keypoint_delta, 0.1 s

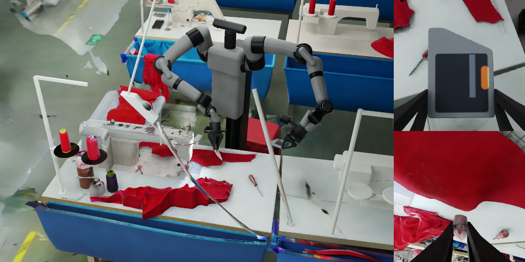R 97 1523 1976, 3 85 -53, 94 15 30, 14. L 424 1406 1854, -54 83 13, 47 16 87, 68. Camera 1600, 0 58 81, 100 0 0

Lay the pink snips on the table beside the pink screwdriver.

R527501480517502504489497495 L500500500481493465519507536
